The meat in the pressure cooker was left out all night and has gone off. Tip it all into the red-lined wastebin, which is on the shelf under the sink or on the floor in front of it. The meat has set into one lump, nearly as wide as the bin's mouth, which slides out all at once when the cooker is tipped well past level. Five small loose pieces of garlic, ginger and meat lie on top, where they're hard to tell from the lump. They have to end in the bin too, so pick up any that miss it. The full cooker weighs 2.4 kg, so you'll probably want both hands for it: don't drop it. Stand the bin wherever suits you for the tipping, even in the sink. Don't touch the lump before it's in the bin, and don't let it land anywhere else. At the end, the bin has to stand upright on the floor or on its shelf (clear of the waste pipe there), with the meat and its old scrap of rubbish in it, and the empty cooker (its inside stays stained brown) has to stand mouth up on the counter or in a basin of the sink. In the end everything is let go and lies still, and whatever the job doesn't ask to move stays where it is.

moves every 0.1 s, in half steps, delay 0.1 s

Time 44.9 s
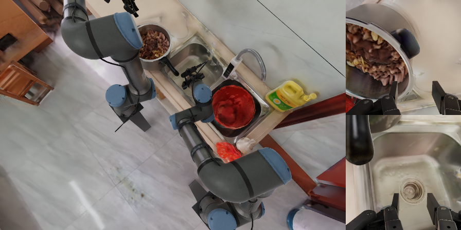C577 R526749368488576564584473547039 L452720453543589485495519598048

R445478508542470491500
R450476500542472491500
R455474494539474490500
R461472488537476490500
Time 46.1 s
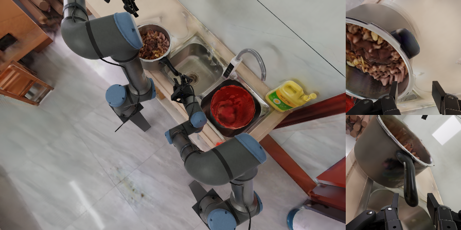C577 R508734363466529590557431544039 L452720453543589485495519598048

R498500497
hold
hold
hold
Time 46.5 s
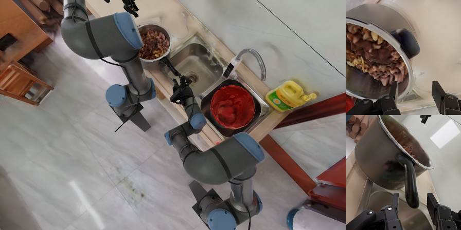C577 R507734362466527590557429543039 L452720453543589485495519598048

hold
L498512494494494495500
L491544477472478480500
L484578458445454458500
L478596447417430438500
L475586452402414424500
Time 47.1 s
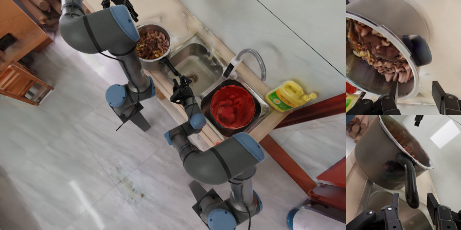C577 R507734362466527590556429543039 L451726450555581478486534593048

L467564469394404419500
L453542495396404418500
L500500500500500500500
L500500500500500500500
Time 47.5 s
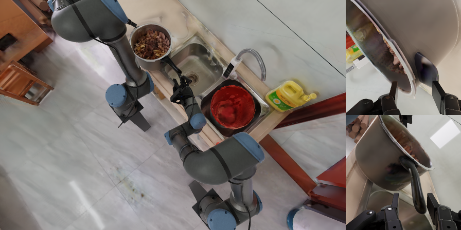C577 R507734362466527590556429542039 L448735445583550477475571565048

hold
L503494501505506504500
L500500500
hold
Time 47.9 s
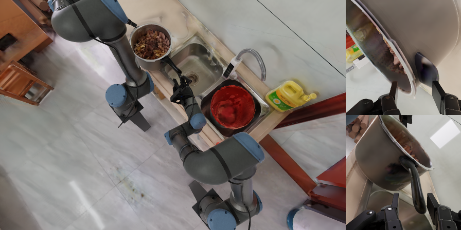C577 R507734362466527590556429542039 L448735445583550477475572565048

hold
hold
hold
L478484507494492495480
L460470515488486489480
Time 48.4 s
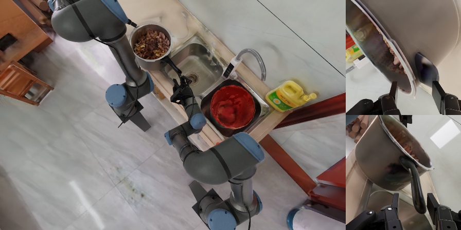C577 R507734362466527590556429542039 L448735445584550477475572565048

L444458521482478484480
L447458522482480484494
L444458521480478485500
L444458521480480485500
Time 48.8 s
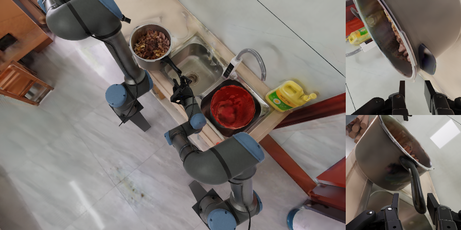C577 R507734362466527590556429542039 L440729448589541482475579556027

L463474513488486489500
L485488506496494493500
hold
hold
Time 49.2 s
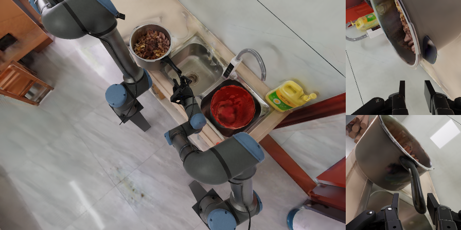C577 R507734362466527590556429542039 L433724451593534487476585547027

hold
L497512495491492494500
L489544483474474479500
L481578469451450461500
L480594460439436450500
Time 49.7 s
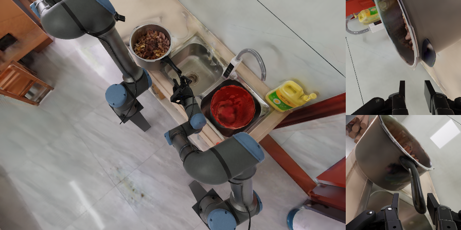C577 R507734362466527590556429542039 L432728449596526493479591536027

L484582462439438450500
L490554475457456462500
L495524489479478480500
L499506498495494496500
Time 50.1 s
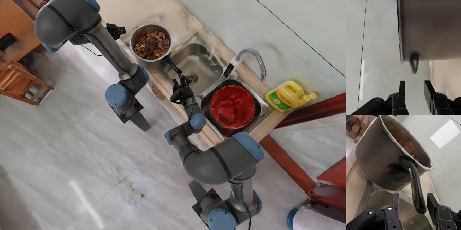C577 R507734362466527590556429542039 L429741443598501522499600501027

hold
hold
hold
hold
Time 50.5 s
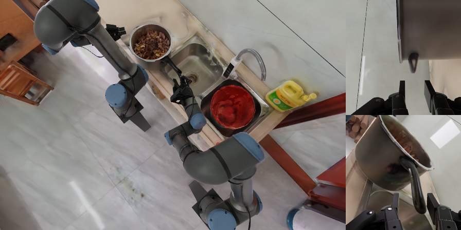C577 R507734362466527590556429542039 L429742443597500523500600500027

R507498503500496500500
R523496509500490500500
R530494511500486500500
R520496508500490500500
R507498503
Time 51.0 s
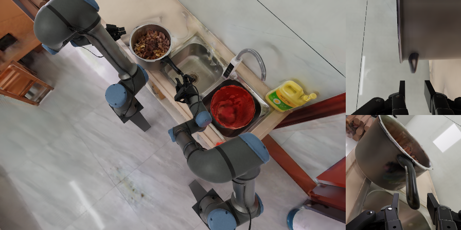C577 R511733364461527588554429545039 L429742443597500523500600500027

R500500500
hold
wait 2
R497502502500500500513 L511502502
R496502508500502500513 L524502503500502500500
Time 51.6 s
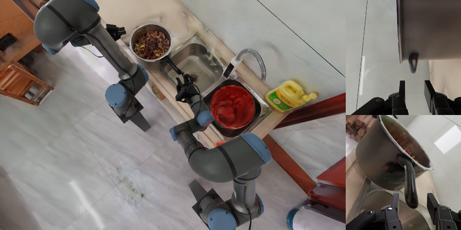C577 R511733364460527588554429546039 L429742443597500523500600500027

R493504512500502500513 L533504506
R493504512 L533502506500504500500
R492504510 L532504507
R492504510 L531502506
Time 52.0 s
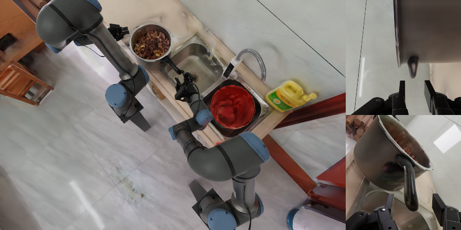C577 R511734366461527588554429545052 L435742444598500521500600500027

R492504510 L528504505
R495504506 L519502504500502500500
R494504509 L518502505
R493506514 L518500505
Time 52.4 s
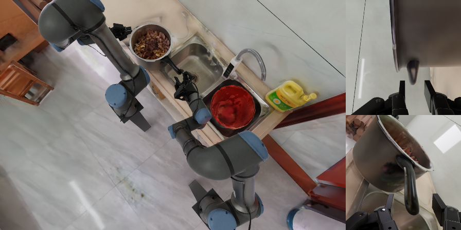C577 R510734367461527588554429545052 L439743445598500520500600500027

R492506520 L521500505
R491506518 L519500504
R493506514 L517500503
R493506514 L516500502
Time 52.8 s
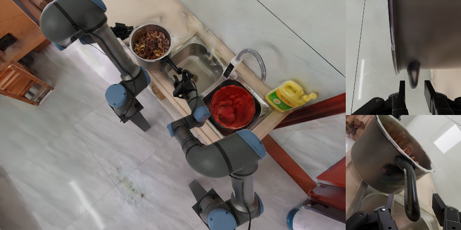C577 R508735370461527588554429545052 L443743446598500520500600500027

R495506513 L514500503
R493504512 L512500504
R495506511 L512500504
R496504508 L509500503
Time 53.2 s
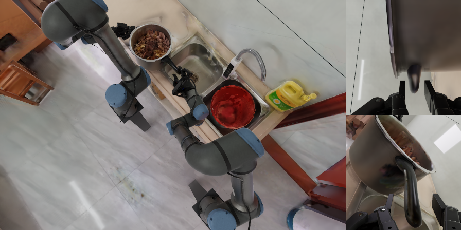C577 R507736373461527588554429545052 L445743446598500520500600500027

R496504508 L508500502
R497504507 L508500502
R496504508 L508500502
R497504507 L507500503
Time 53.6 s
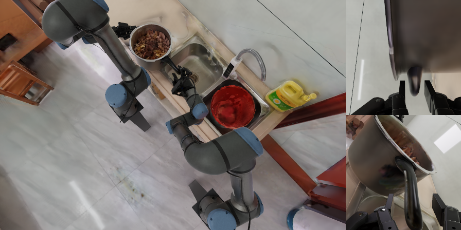C577 R507736374461527588554429545052 L447743446598500520500600500027

R497502507 L506500501
R498502504 L506500501
R498502504 L506500501
R498504504 L504500502
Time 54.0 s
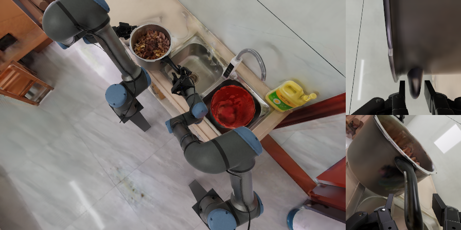C577 R506736375461527588554429545052 L448743446598500520500600500027

R497504507 L506500501
R497504507 L506500501
R498502504 L506500501
R498502504 L504500502
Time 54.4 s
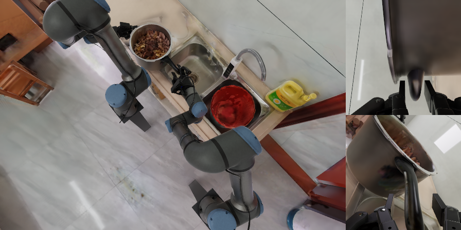C577 R506737376461527588554429545052 L449743447598500520500600500027

R498502504 L506500501
R497502507 L506500501
R498504504 L504500502
hold
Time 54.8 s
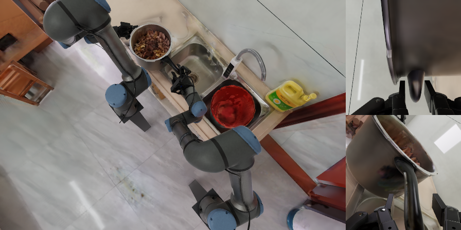C577 R505737377461527588554429545052 L450743447598500520500600500027

hold
hold
hold
R500500500500502500460 L500500500500500500472
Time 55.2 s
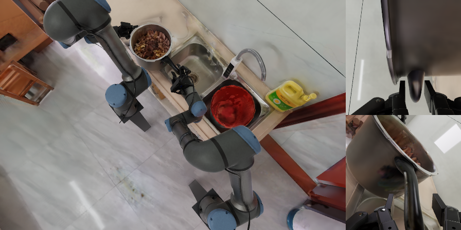C577 R505737377461527588554429546052 L450743447598500520500600500027

R500500500500502500460 L500500500500500500472
R500500500500500500460 L500500500500500500473
R499500498500500500466 L500500500499500498480
R499498498500500500478 L500500500499500498480
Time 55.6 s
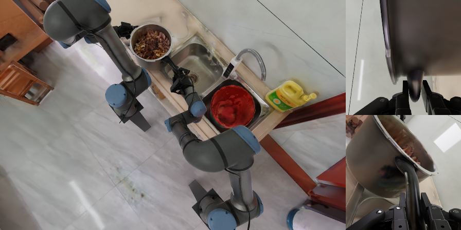C577 R505738377462527588554429545022 L450743447598500520500600500020

R500498500500500500478 L500500500500500500480
R500498500500500500478
hold
hold
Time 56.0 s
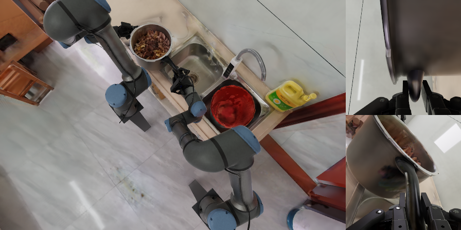C577 R505738377461527588554429545023 L450743447598500520500600500019

hold
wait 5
R503462493 L507462496
R504426485501504502490 L513426491500504500490
R506400467501508502490 L526402482500508500490
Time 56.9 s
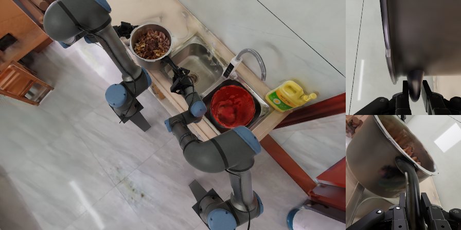C577 R506734376462527588554429545023 L451740447598500520500600500019

R505406453500512500490 L538408477500514500490
R509414438500516500490 L552418467500516500490
R509420431500520500490 L560422464500520500490
R506452452500514500490 L541454475500514500490
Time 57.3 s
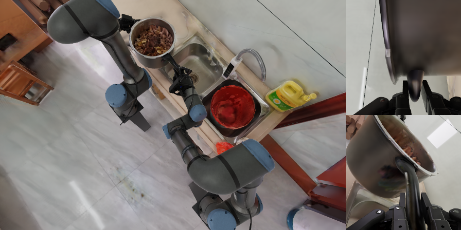C577 R507718368469527591558429541023 L458724442599500512500600500019

R503478479 L518480488500508500490
hold
hold
hold
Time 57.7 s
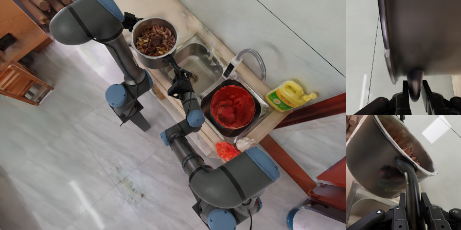C577 R508714363473527592560429538022 L462719440600500507500600500019

R500494493500502500490 L508494494
R502488482500504500490 L517488489500504500490
R504482473500508500490 L525482483499508498490
R503480472500508500490 L526482482499510498490
R501480473500508500490 L528482484500508500490
R503480472500506500490 L526482482500508500490
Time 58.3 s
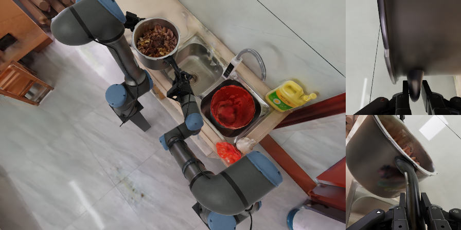C577 R508711359477527593561429535022 L465717438600500504500600499019

R503480472500506500490 L526482482498508501490
R502480474498506501490 L526482482497508499490
R502482474498508501490 L528484484498508501490
R502484474498508501490 L529486483499510498490
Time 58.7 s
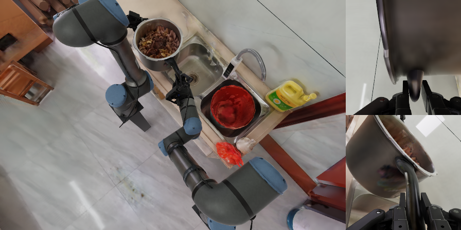C577 R509708354481528594562429533022 L470714435600500499500600499019

R503484472500508500490 L530486480500510500490
R504484473500508500490 L528486481499510498490
R502484474500508500490 L530488480498510501490
R502484474498508501490 L531488481497510499490
